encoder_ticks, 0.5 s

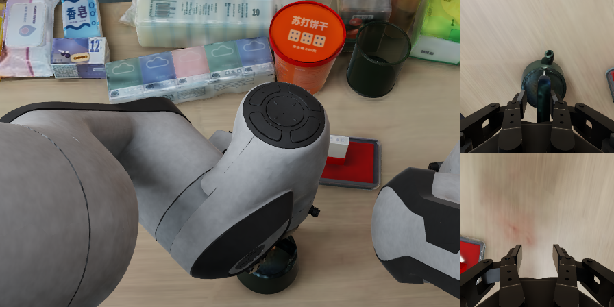R joints 2 -9 -5 -161 -2 152 31, 369 -272 118, 0 0 -100, -98 -20 0, 40. L joints -28 5 -13 -145 2 148 -152, 347 -54 115, -1 0 -100, 90 -43 -1, 30. Camera 89 -28 898, 44 3 -90, 7 -100 0
2069,1941,1985,211,2027,3774,2406,40,1735,2099,1895,404,2069,3736,321,30

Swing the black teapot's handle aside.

2076,1938,1995,208,2031,3774,2419,40,1742,2049,1898,286,1966,3809,427,30
